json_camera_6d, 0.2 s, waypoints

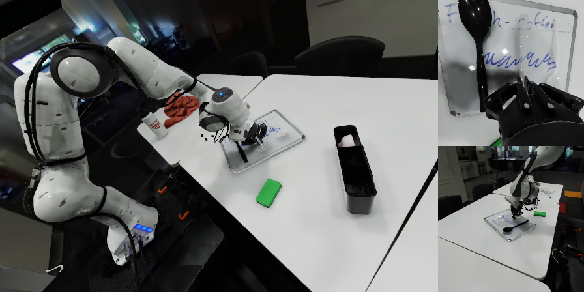R 192 -19 828, 53 43 73, 79 -57 -23, 12. Camera 620, -42 -66 -63
{"arm": {"position": [0.192, -0.019, 0.828], "rotation": [-0.315, -0.696, 0.645, 0.786, -0.572, -0.233], "gripper": 0.012}}

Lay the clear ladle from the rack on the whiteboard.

{"arm": {"position": [0.193, -0.017, 0.830], "rotation": [-0.299, -0.708, 0.640, 0.785, -0.564, -0.258], "gripper": 0.000}}
